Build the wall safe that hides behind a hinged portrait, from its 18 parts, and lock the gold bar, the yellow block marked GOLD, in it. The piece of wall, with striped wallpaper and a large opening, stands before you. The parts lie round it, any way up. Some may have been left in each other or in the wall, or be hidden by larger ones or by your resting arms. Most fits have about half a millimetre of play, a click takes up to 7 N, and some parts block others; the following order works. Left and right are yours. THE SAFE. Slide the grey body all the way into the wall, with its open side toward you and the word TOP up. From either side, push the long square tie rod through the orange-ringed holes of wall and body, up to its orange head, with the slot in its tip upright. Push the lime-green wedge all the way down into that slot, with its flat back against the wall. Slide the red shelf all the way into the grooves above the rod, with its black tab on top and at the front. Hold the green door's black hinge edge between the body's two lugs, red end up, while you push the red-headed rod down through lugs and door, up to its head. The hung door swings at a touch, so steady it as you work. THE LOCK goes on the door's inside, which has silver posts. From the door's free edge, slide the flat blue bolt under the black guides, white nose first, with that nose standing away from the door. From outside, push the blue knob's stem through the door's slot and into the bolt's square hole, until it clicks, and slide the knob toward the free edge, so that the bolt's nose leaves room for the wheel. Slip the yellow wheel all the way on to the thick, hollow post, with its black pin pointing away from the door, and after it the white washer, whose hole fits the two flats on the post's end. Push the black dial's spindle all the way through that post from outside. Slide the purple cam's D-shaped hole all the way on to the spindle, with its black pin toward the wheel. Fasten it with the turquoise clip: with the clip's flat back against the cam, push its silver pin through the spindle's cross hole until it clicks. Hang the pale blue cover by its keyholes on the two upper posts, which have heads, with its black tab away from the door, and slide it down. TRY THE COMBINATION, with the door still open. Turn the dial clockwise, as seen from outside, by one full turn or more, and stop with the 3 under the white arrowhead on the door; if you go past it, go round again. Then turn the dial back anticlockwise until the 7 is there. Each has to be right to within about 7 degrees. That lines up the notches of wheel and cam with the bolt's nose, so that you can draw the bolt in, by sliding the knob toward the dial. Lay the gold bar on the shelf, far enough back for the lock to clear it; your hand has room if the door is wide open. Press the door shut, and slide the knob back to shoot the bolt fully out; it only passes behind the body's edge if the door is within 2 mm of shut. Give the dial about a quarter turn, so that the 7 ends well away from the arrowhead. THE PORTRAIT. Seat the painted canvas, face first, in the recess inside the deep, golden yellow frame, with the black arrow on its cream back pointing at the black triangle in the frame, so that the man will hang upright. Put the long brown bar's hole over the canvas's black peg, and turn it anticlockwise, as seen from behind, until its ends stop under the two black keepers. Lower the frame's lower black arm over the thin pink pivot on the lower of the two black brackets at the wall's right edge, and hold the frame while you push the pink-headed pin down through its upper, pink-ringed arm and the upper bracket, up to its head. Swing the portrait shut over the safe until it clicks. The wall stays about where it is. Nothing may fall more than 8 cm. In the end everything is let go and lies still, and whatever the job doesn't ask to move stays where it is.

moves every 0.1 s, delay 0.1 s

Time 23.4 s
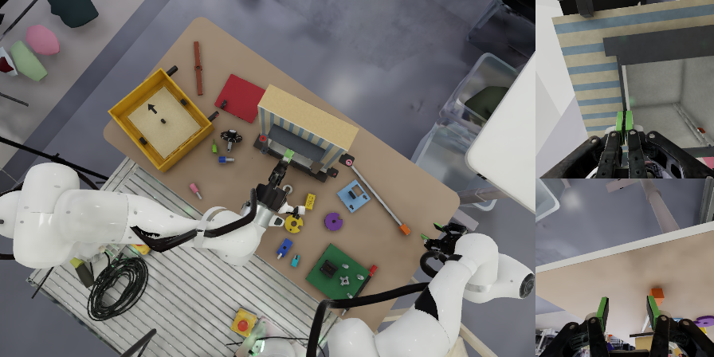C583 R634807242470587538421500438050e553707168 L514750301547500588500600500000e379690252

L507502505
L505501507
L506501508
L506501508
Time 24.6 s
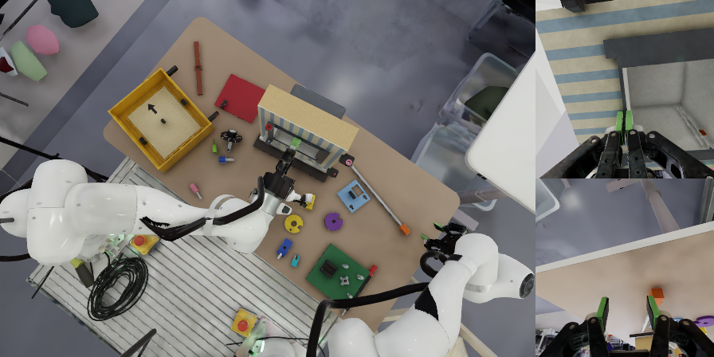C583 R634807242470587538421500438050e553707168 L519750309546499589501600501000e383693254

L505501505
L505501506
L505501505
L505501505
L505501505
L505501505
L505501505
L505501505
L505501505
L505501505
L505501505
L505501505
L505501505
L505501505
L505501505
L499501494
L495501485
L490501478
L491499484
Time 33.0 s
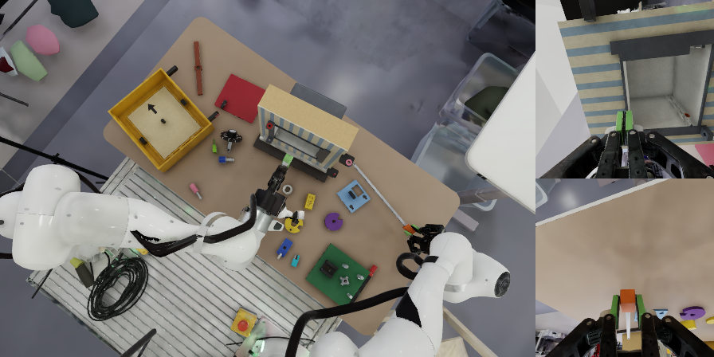C583 R617804243470588537421500438020e542697163 L513750297547499588500600500000e379690251

hold
hold
hold
R505493507500495500490
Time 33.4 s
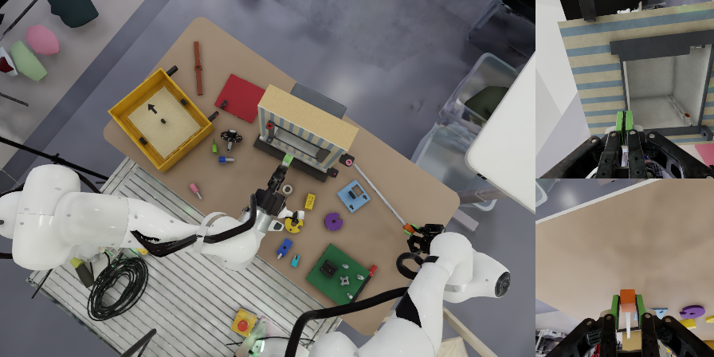C583 R617804243470588538421500438020e543697164 L513750297547499588500600500000e379690251

R509486514500490500490
R519475525499487501490
R524470531500485501490
R523469532500485501490
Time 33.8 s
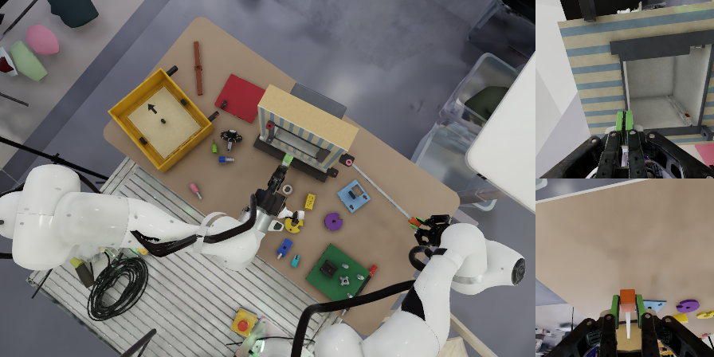C583 R621796251465588533432501427020e547703168 L513750297547499588500600500000e379690251

R519473529500486501490
R509480525500486501490
R502484522500485502490
R500493511500492501490
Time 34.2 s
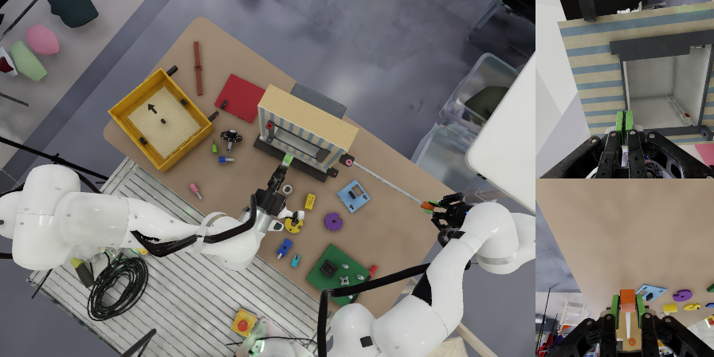C583 R626786262457587526450501414020e559719174 L513750297547499588500600500000e379690251

R503498503
R502499498
hold
hold
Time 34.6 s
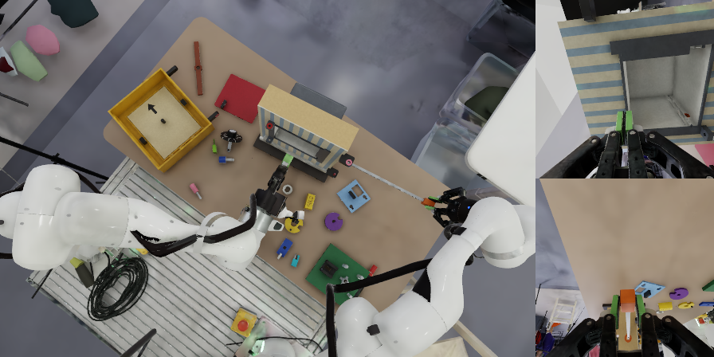C583 R626784264456586524454500411020e562726176 L513750297547499588500600500000e379690251

hold
hold
hold
hold
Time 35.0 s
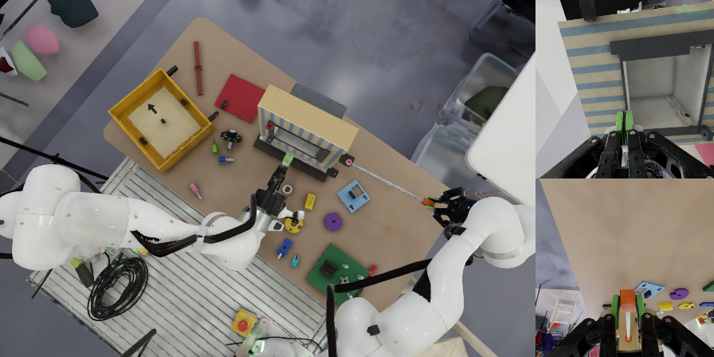C583 R627785264456586524454500411020e562726176 L513750297547499588500600500000e379690251

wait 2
R497500501
R495500503
R494500504
R497500503
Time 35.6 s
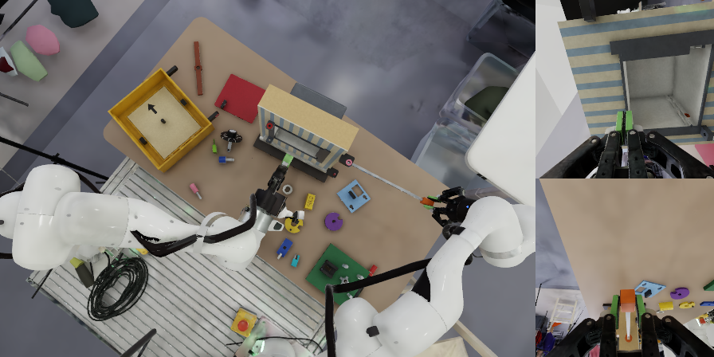C583 R625785265456586524453500411020e562725176 L513750297547499588500600500000e379690251

hold
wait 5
R498500501
R495500502e498499501
R493500503
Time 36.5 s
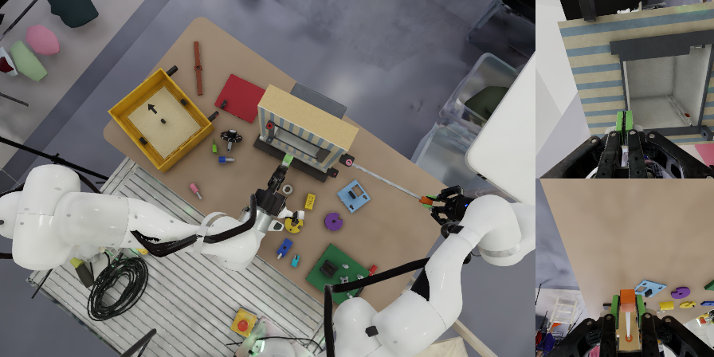C583 R625785266456586524453500411020e561725176 L513750297547499588500600500000e379690251

R493500503e496496501
R492500504e497498501
R490500506e497499502
R488499507e496498503
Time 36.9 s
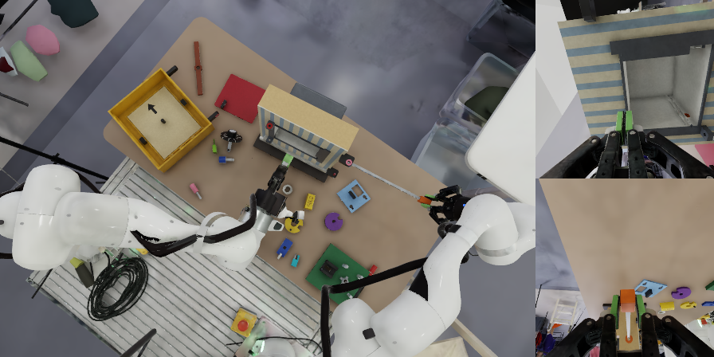C583 R624785266457587524453501412020e559722176 L513750297547499588500600500000e379690251

R486499508
R486500509
R486500509500499503490
R486499509500499503490
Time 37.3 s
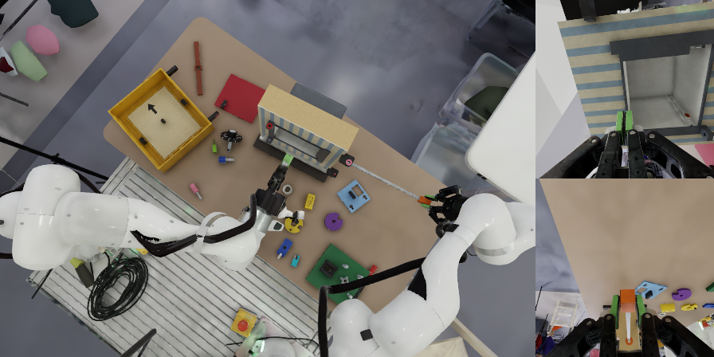C583 R624785266458588523453501412020e558721176 L513750297547499588500600500000e379690251

R486498509500499503490
R486498509501499503490
R486498509501499503490
R486498509501499503490
R486498509501499503490
R486498509501499503490
R486498509501499503490
R486498509501499503490
R486498509501499503490
R486498509501499503490
R488498507501499503490
R491498506501499503490
R493498505501499503490
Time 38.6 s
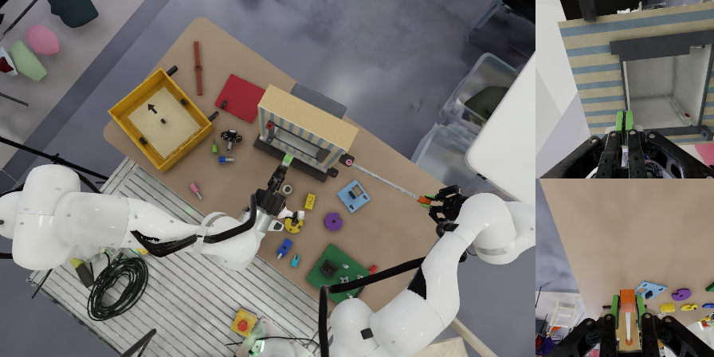C583 R624785266458588523453501412020e559722177 L513750297547499588500600500000e379690251

R495498503501499503490
R498498502
R500498500
R502499499
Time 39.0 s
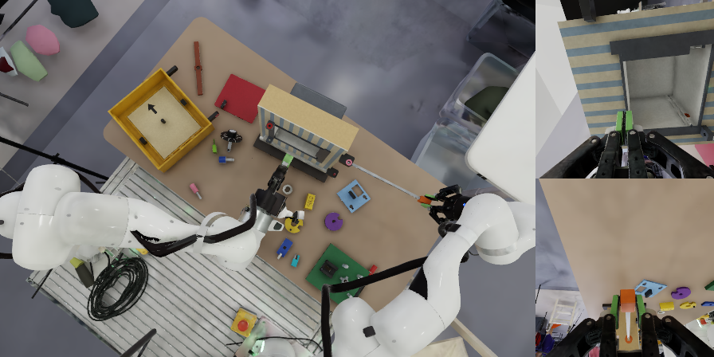C583 R624785266456587523454500411020e560724177 L513750297547499588500600500000e379690251

R505499498
R503499499
hold
hold
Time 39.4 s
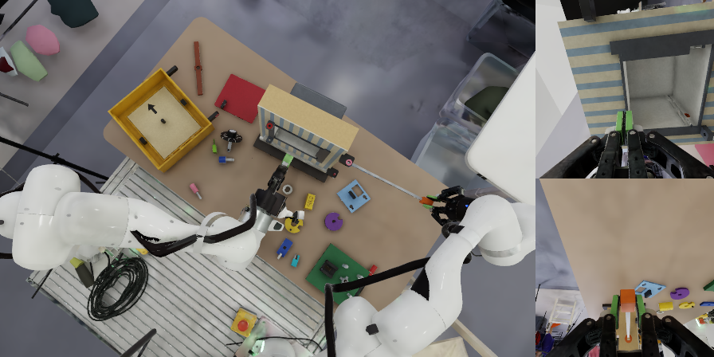C583 R625785265456587523454500411020e562726177 L513750297547499588500600500000e379690251

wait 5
R500499500
R500499500500500501490
R498499501
R497500502
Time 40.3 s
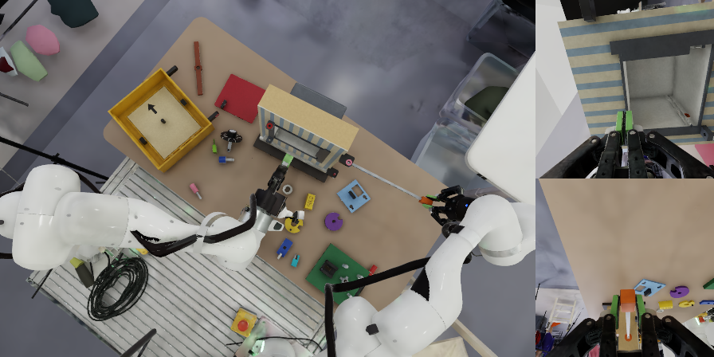C583 R625784266455586523454500411020e562726177 L513750297547499588500600500000e379690251

R494501504
R494500504
R494500504
R495500503
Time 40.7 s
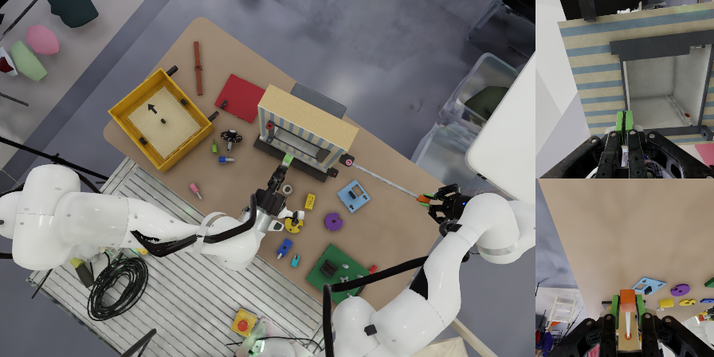C583 R622784267454586523454500411020e560725177 L513750297547499588500600500000e379690251

R495501503
R494501503
R497501502
hold
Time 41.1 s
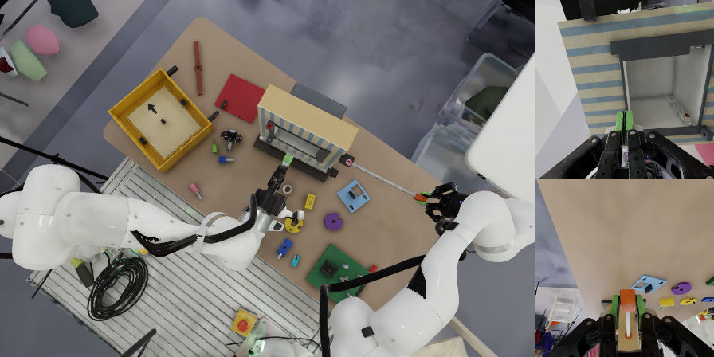C583 R620784268454586523454500411020e559723177 L513750297547499588500600500000e379690251

hold
hold
R488500507
R474500514
R477500512
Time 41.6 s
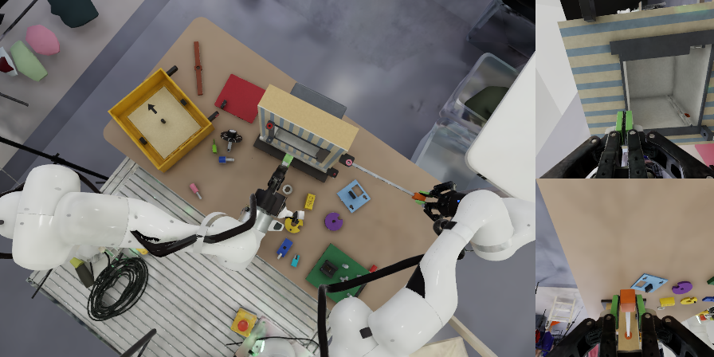C583 R617784270454586523454500411020e557721177 L513750297547499588500600500000e379690251

R479500510
R479501509
R479501510
R477500512
